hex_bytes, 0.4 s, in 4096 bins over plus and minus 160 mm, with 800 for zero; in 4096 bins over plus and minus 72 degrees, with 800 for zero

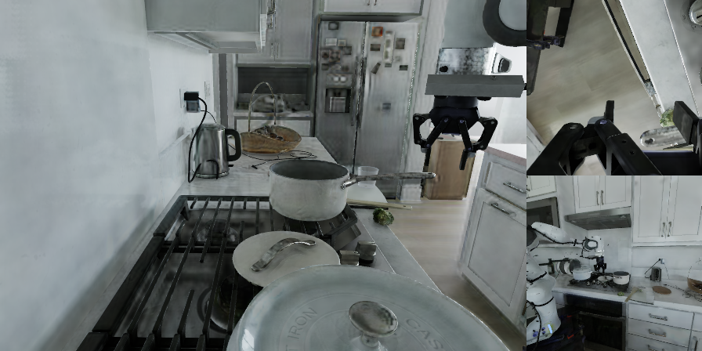R 367 171 627, 3 100 5, -91 1 42, 56. Camera 391, 0 31 95, 100 -1 0

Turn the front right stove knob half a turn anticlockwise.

ABFA459C37E2863B9383C
